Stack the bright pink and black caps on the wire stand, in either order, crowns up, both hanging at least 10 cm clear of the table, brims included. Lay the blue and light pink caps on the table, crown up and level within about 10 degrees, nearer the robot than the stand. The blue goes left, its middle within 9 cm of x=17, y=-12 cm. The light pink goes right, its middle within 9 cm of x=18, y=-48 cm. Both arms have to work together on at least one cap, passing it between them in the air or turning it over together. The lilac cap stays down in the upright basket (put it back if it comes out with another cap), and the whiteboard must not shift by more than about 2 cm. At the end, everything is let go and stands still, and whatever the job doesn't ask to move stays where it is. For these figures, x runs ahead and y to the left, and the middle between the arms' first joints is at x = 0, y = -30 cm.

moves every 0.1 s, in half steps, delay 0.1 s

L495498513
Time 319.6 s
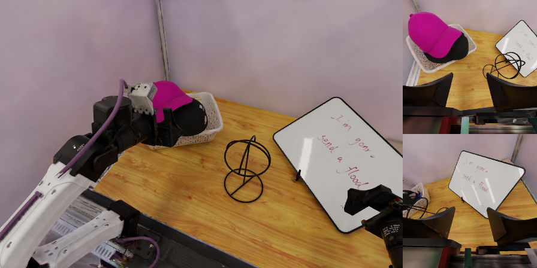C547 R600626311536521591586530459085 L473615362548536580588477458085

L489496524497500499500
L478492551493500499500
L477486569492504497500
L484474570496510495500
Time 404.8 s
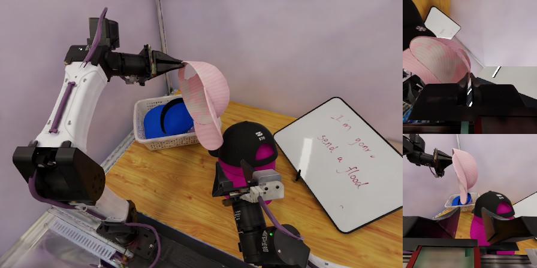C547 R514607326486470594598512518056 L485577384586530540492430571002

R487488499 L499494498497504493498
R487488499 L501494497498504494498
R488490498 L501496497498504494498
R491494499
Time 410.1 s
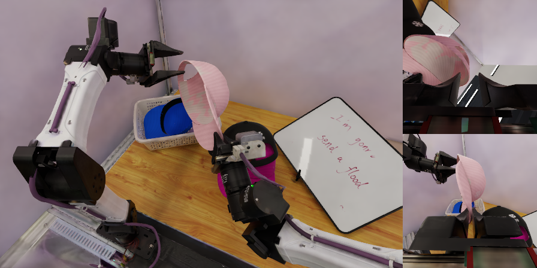C547 R507599342481468593597509523006 L485576383588529538491431572044

R513492494498504494495 L452488484500498500500
R526486489498508490495 L438486477
R548472479495512483495 L436490484497498497500
R570458470494518476495 L443496490496496495500
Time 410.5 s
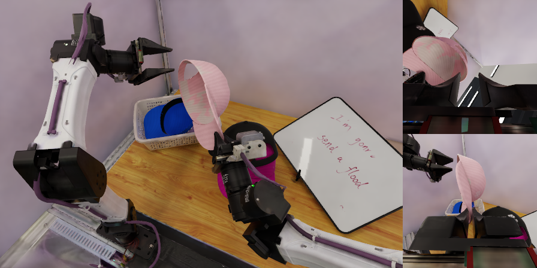C547 R509598341481468593597507522006 L475573383585530544488429570044

R583454466492522471495 L450502495493494494500
R589462468488524466495 L451502503495492493500
R587478474483526461495 L449498513497488493500
R584488477481528456495 L447498518497486493500
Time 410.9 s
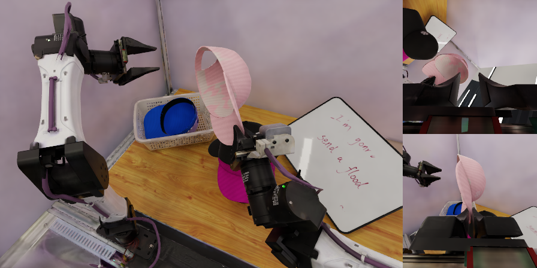C547 R521586335486468594599500514006 L466573384580531551483430569044

R584490477480528454495 L444498522497484493500
R588484473481526456495 L441498525499482492500
R585478474483524461495 L445496524499484494500
R589482468483524461495 L455496522499488494500
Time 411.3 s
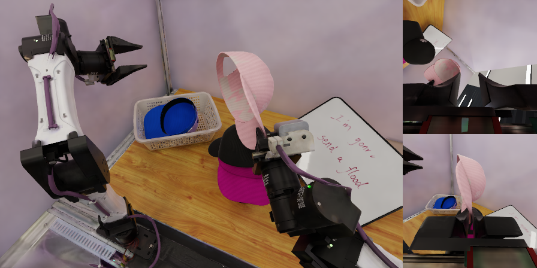C547 R532584331491477597598483505006 L456573388574531560474431567044

R589492464481524460495 L463496520499490494500
R576504469482520462495 L474496516499494494500
R577518467479518461495 L484494509501496493500
R580526463476518460495 L492492508501500493500
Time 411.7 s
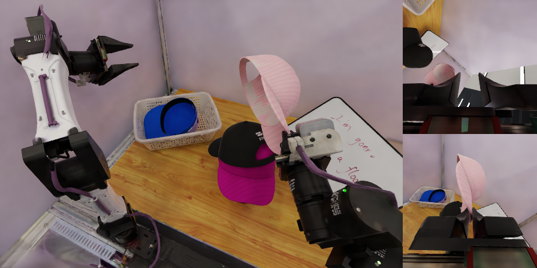C547 R543583325496483598595469499006 L451574390571531564471431566044

R570530466478516464495 L496492506501500493500
R571544463475516463495 L497494503499502494500
R569560464473514464495 L497496503499502494500
R567574464471514462495 L499496503499502494500
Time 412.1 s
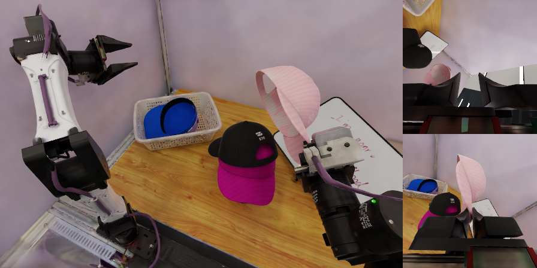C547 R553584319498490599590457497006 L451573390571530564470431566044

R569588464468514461495 L501496502499502494500
R567596463466514460495 L501496502
R565600463465512459495
R550582474472512466495
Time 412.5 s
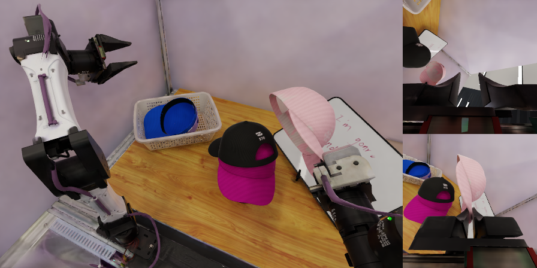C547 R562593313501500600584446499006 L451573390572529564469431566044

R551580472472512466495
R554580468472512466495 L500504500
R562588462469512463495 L500504500
R567598458467512458495 L500504500
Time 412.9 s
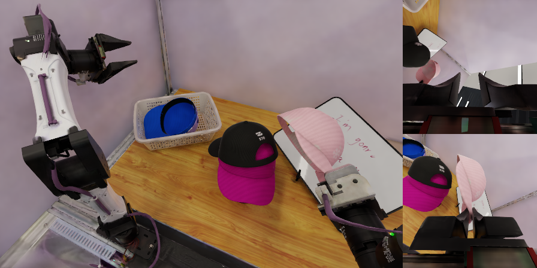C547 R568602308503509600579438503006 L451572391572528563469431566044

R564600455464512457495 L500504500
R552590460467510460495 L500504500
R542594460466510456495 L500504500
R536598456464508452495
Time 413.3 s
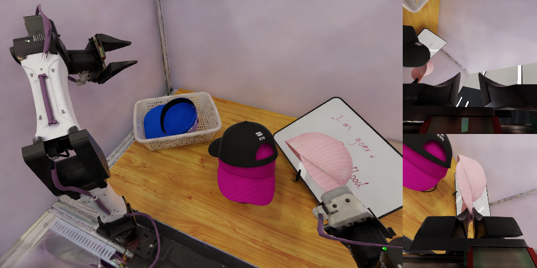C547 R575613303508520598569429509006 L451573391572528563469432566044

R529576466470508461495
R520576465471510458495
R515574465470512456495
R502586464468510451495
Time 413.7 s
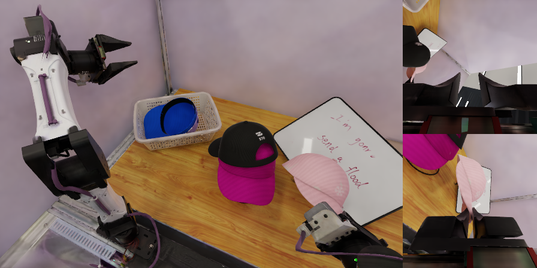C547 R574624299508532594557421522006 L451573391572528563469432566044

R498592464466508447495
R513582468475512452495
R516576471483510460495
R526558480494512470495
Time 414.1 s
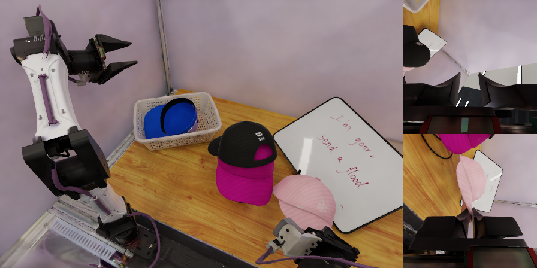C547 R568638295512547588540417539006 L451573391572528563469432566044

R532544488501512478495
R533526495505512482495
R530512498509510485495
R523512497504506485540
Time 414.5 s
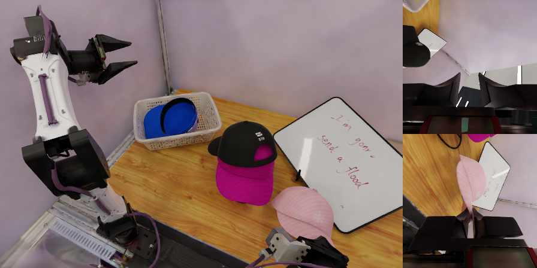C547 R569644293516548586539417539006 L451573391572528563469432566044

R519518494502504484540
R512532488494500481540
R505544482489498481539
R502554480486496478534
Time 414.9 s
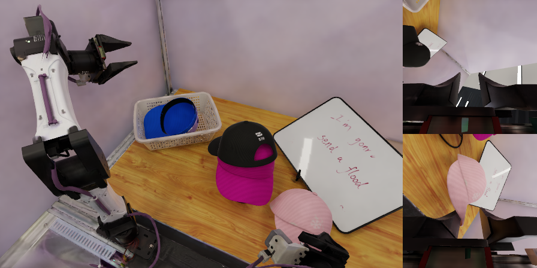C547 R568648293516549586537417541057 L451573391572528563469432566044

R500560476482496479522
R502562475483496481500
R500560476482496484500
R501560478482496484500
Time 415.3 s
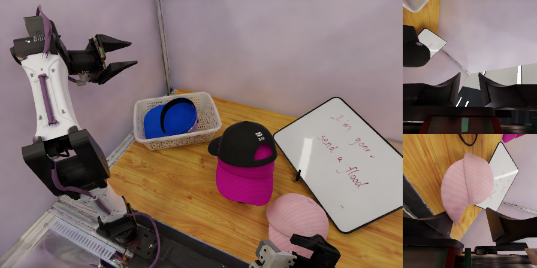C547 R565657290515556582530419550080 L451573391572528563469432566044

R501560478482496484500
R501558478482496484500
R503556477483496486500
R507540482487498486500
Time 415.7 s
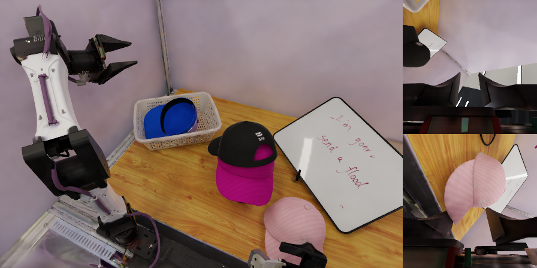C547 R562666287515563576525423558080 L451573391572528563469432566044

R511534484490498487500
R512528486492498486500
R516528487493498483500
R519524488493498483500
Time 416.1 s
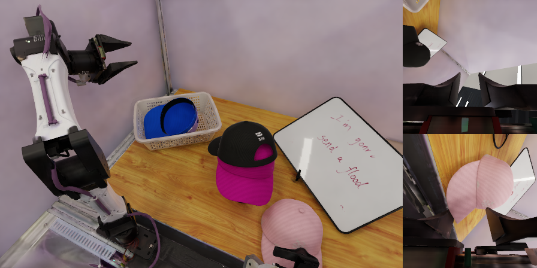C547 R560671285514566574525426562080 L451573391572528563469432566044

R521520489495498483500
R522516491496498485500
R522516491495498483500
R522516491495498483500
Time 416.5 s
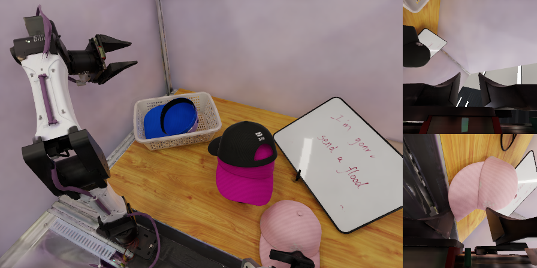C547 R559674284513569571524428565080 L451573391572529563469432566044

R525512492497498482500
R528506494498498481500
R531502496501500482500
R533500495500500480500
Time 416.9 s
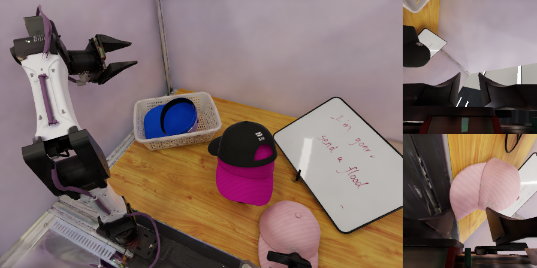C547 R558676284512570570523429567080 L451573391572529563469432566044

R533498497500500480500
R535498496500500480500
R532498497501500482500
R527496497502500484500
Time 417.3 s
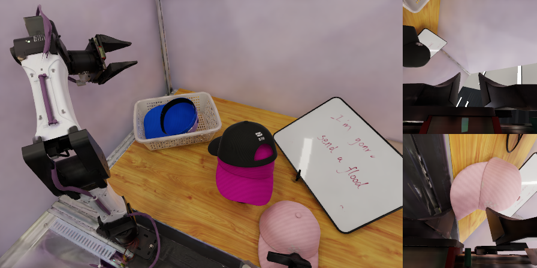C547 R559676283514570570521429567080 L451573391572529563469432566044

R520494500502500488500
R512492502504502494500
R506494504
R502494504
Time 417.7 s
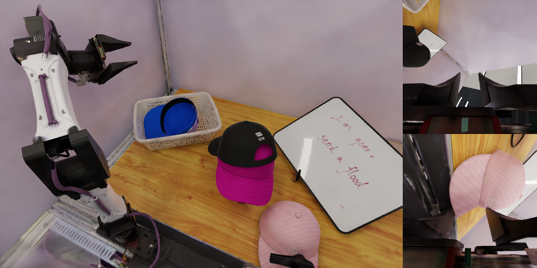C547 R562676283518570570518428567080 L451573391572529563469432566044

R498496505
R497496503
R497498503
R496498502
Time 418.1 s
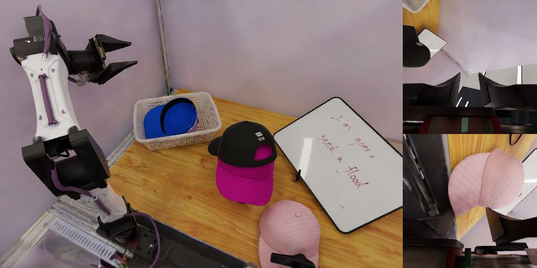C547 R562676283518569570518427566080 L451573391572529563469432566044

hold
hold
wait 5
R494494492 L503506501504502505483
R492488482 L505512502506502508483
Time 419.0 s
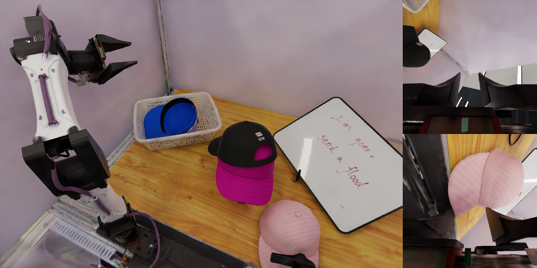C547 R562676283518568571518427566080 L451573391572529563469432566040

R488478462 L513526505513506520488
R485466445 L519536509520508531500
R485458435 L527544512529512542500
R495454428496508502500 L530550515533514547500
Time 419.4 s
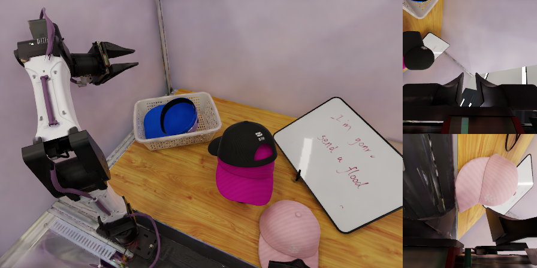C547 R557672277513567573514426566080 L453578391571533562477427565027

R501448426496514500500 L529552516535514550500
R505444421492516497500 L526550519537514551500
R513456440493516494500 L516536517531510541500
R521464452492516492500 L515536520531510541500
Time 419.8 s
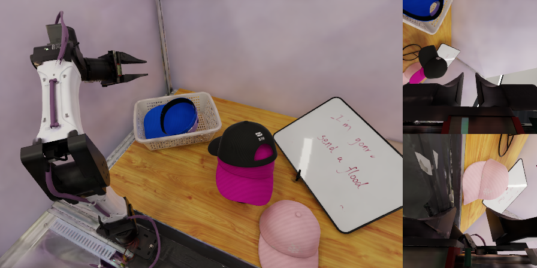C547 R552664267510567573516426566080 L458586392568540561497418557027

R526468460494516492500 L518538521534510544500
R524476470494514492500 L526546519536512548500
R518484477492510492500 L528550520537514551500
R522492486492510492500 L524548525540514552500
